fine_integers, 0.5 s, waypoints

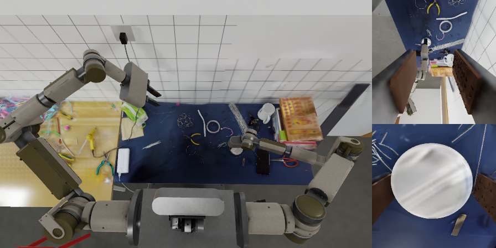R 368 -308 34, 0 0 -100, 0 -100 0, 83. L 441 131 524, 0 -53 -85, 100 0 0, 36. Camera 42 -3 1260, 37 1 -93, 1 -100 -1
36762,-30839,3361,31412,20,55,8314,44081,13128,52414,19124,19044,-5475,3621

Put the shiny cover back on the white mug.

36792,-30836,2500,31438,171,46,8380,44092,13139,52416,19121,19045,-5472,3634
